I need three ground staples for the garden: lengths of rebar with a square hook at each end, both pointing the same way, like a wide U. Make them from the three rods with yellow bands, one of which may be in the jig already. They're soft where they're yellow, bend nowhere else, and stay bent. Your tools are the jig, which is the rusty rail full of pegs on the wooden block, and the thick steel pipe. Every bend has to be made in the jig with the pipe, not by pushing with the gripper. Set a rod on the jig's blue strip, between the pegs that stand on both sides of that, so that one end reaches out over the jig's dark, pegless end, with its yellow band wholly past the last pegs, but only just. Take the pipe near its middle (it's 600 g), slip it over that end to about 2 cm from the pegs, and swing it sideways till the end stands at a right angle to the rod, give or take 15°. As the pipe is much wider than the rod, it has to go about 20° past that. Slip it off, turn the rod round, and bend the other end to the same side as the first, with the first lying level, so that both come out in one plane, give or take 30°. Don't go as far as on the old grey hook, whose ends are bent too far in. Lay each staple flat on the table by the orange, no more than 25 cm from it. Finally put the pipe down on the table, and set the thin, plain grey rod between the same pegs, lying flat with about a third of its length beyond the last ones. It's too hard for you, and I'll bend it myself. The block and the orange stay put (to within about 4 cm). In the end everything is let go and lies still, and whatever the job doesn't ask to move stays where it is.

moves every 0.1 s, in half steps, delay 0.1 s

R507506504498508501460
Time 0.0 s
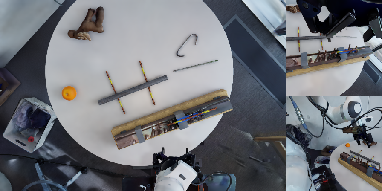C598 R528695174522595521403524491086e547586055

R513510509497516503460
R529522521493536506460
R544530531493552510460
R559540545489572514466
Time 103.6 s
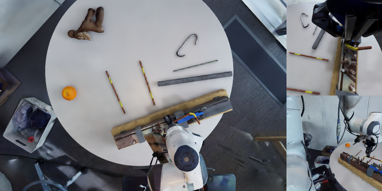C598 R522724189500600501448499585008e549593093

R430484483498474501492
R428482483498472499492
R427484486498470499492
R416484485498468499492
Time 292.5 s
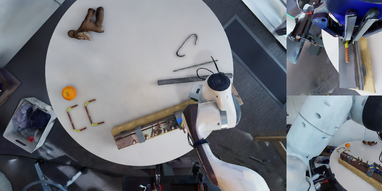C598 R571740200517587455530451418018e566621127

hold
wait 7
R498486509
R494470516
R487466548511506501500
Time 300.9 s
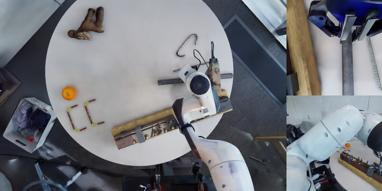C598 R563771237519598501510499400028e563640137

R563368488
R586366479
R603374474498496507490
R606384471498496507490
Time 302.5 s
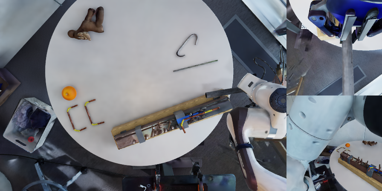C598 R618733227521598501519497402028e582619120

R576472505505480509490
R560474512505484509490
R566474512507484508490
R569476515507484508490
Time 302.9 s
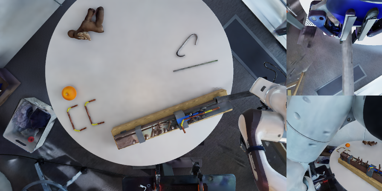C598 R628731225521598501524496403028e585619119

R579476514507482508490
R560480520507484508490
R547506518507486508490
R532528518507486508490
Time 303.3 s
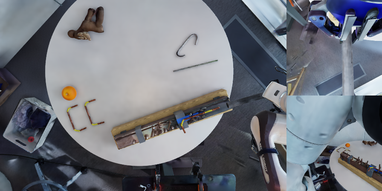C598 R638729223521598502530496405028e588619117

R519532522507488508490
R505536524509490508490
R495532526509492508490
R491526526510494505490
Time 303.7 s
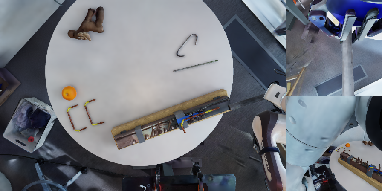C598 R638735222519598502532495405028e590621118

R490522524510494505490
R494514521509494504490
R495510520507496504490
R495508518507496502490
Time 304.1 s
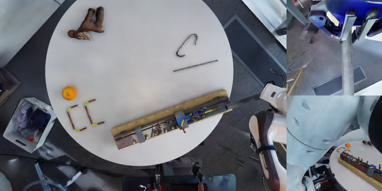C598 R637738222518598502533496406028e591622118

R493508519509496502490
R491510519509496502490
R491510519509496502490
R495504520509498502490
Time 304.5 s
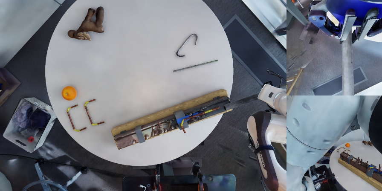C598 R635740221517599502534496406028e591622118

R500500521509498502490
R504496522508498500490
R504496522508498500490
R504496522508498500490
R504496522508498500490
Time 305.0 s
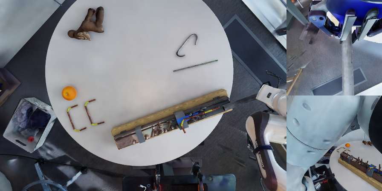C598 R635741221517599503534497406028e591622118

R505496517506500500490
R503498512
R504500507
R504502505
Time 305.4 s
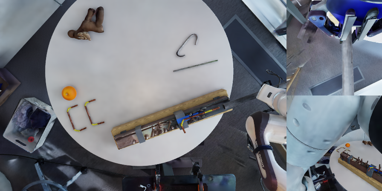C598 R635740223517598506535499406028e591623118

R503502503
R503500503
R503500503
R501498504
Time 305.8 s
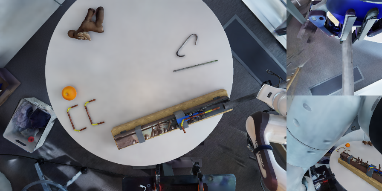C598 R635740223517598506534500406028e591623118

R501498504
hold
hold
hold
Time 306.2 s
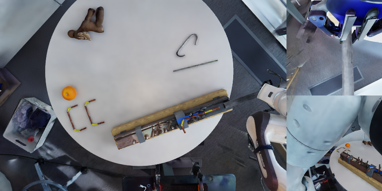C598 R635740224517598506534500406028e591623118

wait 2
R492508494
R485518492
R473516487
R464512484
R452506479
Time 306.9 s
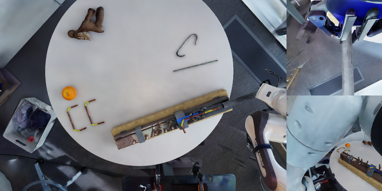C598 R632743224516599506534500406028e591623119

R442500473
R438494466
R436488460
R442484450499504496490
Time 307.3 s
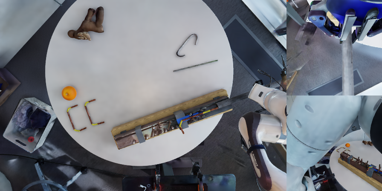C598 R626744223515599506535500406028e589622119

R446482445499508498490
R463484432499518498490
R486484423501528496490
R502484416501534496490
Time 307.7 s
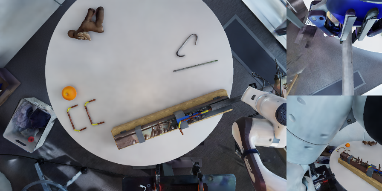C598 R620744218515599504528500404028e587618117

R510482414501538496490
R509482410499538496490
R506484408499538498490
R500484408499538498490
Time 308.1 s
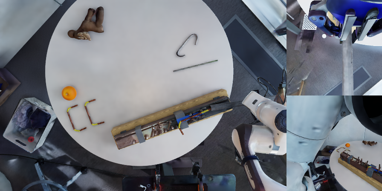C598 R623744209517599501510499401028e586614114

R498484407502540499490
R493484406502540499490
R489484405502540499490
R484484405500540500490
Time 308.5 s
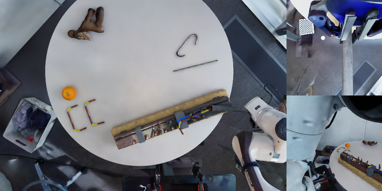C598 R624744198517598497489499401028e584609110

R481484406500542500490
R476480411502542499490
R472480412502542499490
R464480415504542499490
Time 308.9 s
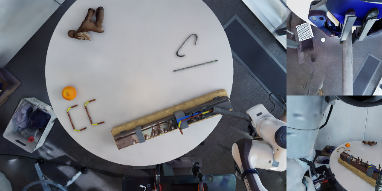C598 R623744188517598493471498404028e582606106

R463480415504542499490
R459480418504544501490
R455480419504544501490
R452478422504544501490
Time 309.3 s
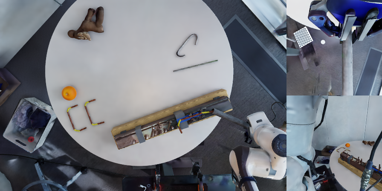C598 R620744178516598489454497411028e579602103

R451478425506544500490
R448478428506546500490
R444478431506546498490
R442478436506546498490
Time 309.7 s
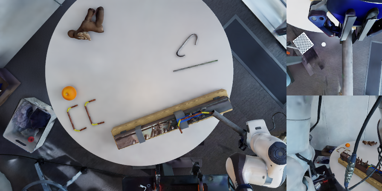C598 R615744169514598485438497422028e576599099

R439478441508546500490
R436478444508546500490
R434476446508546500490
R432476451508546500490
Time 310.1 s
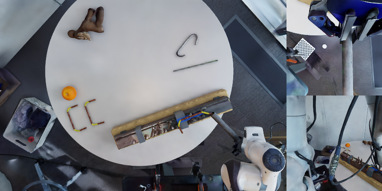C598 R609744162511598483426497433028e573596096

R431476456508548500490
R428476461510548497490
R425476466510548497490
R425476470510548497490
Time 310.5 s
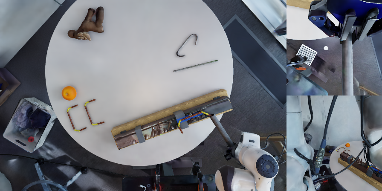C598 R602744154509598480414497449028e570594092

R424476474510546499490
R417476479510550499490
R413476480510552499490
R409476487510552497490
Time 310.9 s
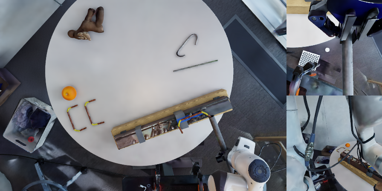C598 R592745149505597478406497467028e566592089

R413474494512550497490
R423474500512544497490
R442474509512532499490
R451474512512528499490
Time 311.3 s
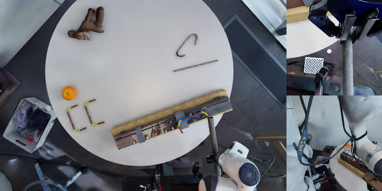C598 R582745145502597477401499486028e563590087

R457474517512526499490
R459474518512524499490
R462474520512522499490
R464474521512522499490
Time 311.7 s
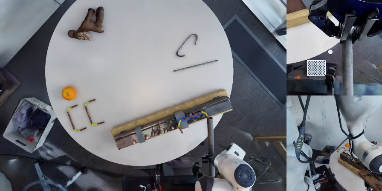C598 R578744144500597477400499494028e561590086

R466474520512520499490
R469474522512520499490
R471474521512518499490
R478474523512516499490
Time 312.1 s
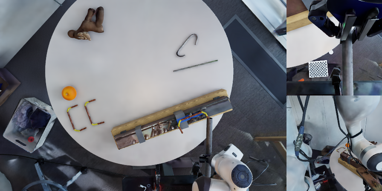C598 R575744144499597477400499501028e560590085

R482474524512512499490
R486474525512510499490
R488474524512508499490
R488474524512508499490
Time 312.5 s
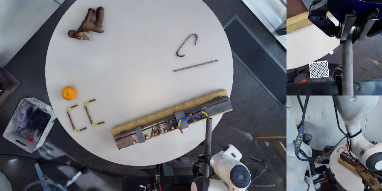C598 R574744144499597477400499502028e560590085

R488474524512508499490
R490474524512508499490
R490474524512508499490
R490474524512508499490
R490474524512508499490
R490474524512508499490
R490474524512508499490
R490474524512508499490
R495480518508504498490
R500484513506500498490
R504488507502496499490
R511494501499492498490
R521490502496484499490
R532488501494478500490
R540484501492474500490
R544482502490470501490
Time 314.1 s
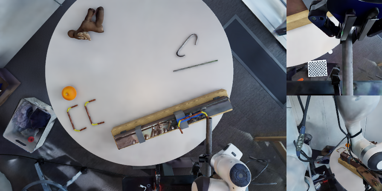C598 R577744145502597476400500495028e561590086

R545482504489470499490
R542484502490474501490
R533488499490480501490
R527492500492484502490
